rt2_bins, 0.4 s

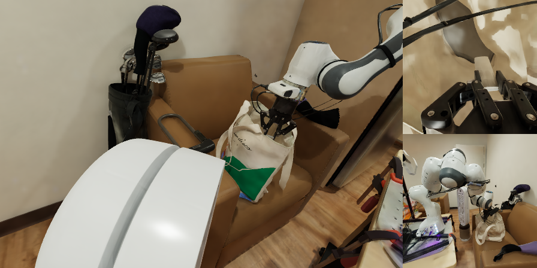R 504 23 41, 3 21 -98, -89 -44 -13, 30. Camera 271 668 486, 54 -60 -59, -69 -71 9

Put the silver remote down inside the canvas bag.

0 128 145 94 129 125 125 227
